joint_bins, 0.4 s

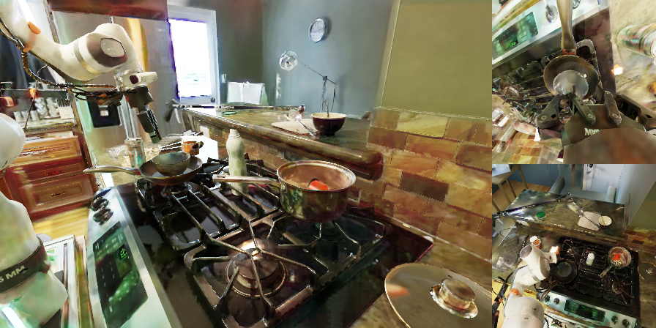R joints -14 -26 58 -140 6 127 57, 358 285 174, 22 -20 -96, 35 93 -12, 53. Camera 179 -528 378, 51 78 -36, 83 -55 -1

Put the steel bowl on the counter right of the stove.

106 164 144 156 106 108 137 154
